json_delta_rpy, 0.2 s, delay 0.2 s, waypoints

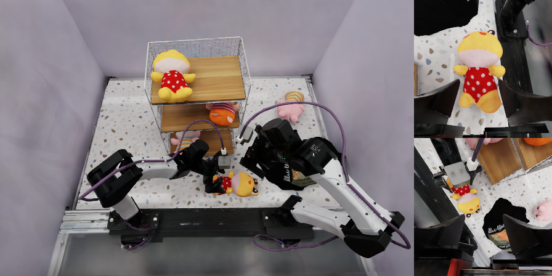R 165 -154 253, 39 48 -78, 88 -45 16, 88. L 142 -52 69, -17 -85 -50, -97 6 23, 88. Camera -150 6 980, 47 0 -88, -1 -100 -1

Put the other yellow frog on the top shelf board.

{"right": {"position": {"x": 0.3, "y": 0.6, "z": -0.1}, "rotation": {"roll": 0.5, "pitch": -0.5, "yaw": -0.1}, "grip": 1.00}, "left": {"position": {"x": -8.5, "y": -6.0, "z": -18.4}, "rotation": {"roll": -0.7, "pitch": 0.2, "yaw": -0.6}}}
